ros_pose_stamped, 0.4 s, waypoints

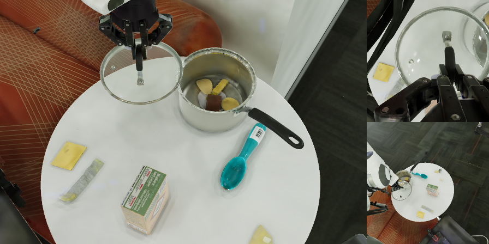R 550 -173 221, -1 -1 -100, 78 -63 0, 15. Camera 253 -644 875, 34 39 -86, 75 -66 0
pose: {position: {x: 0.5502, y: -0.1732, z: 0.2209}, orientation: {x: 0.901, y: 0.433, z: -0.009, w: 0.002}}
gripper: {position: 0.0146}

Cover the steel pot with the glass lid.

pose: {position: {x: 0.6496, y: -0.2329, z: 0.2043}, orientation: {x: 0.898, y: 0.439, z: -0.001, w: -0.001}}
gripper: {position: 0.0000}
